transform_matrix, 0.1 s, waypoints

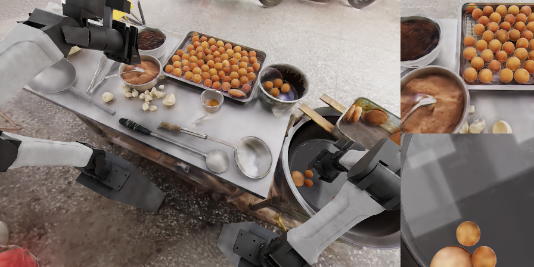R 404 -473 117, 31 -13 -94, -39 -92 0, 54. L 330 312 524, 74 2 -67, 3 -100 -1, 42. Camera -13 -90 946, 41 19 -89, 42 -91 0
right matrix: 0.866 -0.389 0.314 0.404 -0.364 -0.921 -0.135 -0.473 0.342 0.002 -0.940 0.117; gripper: 0.054
left matrix: 0.667 0.027 0.744 0.330 0.015 -1.000 0.024 0.312 0.745 -0.005 -0.667 0.524; gripper: 0.042

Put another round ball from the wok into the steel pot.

right matrix: 0.863 -0.385 0.327 0.406 -0.359 -0.923 -0.139 -0.478 0.355 0.003 -0.935 0.100; gripper: 0.055
left matrix: 0.668 0.025 0.744 0.331 0.013 -1.000 0.022 0.312 0.744 -0.005 -0.668 0.525
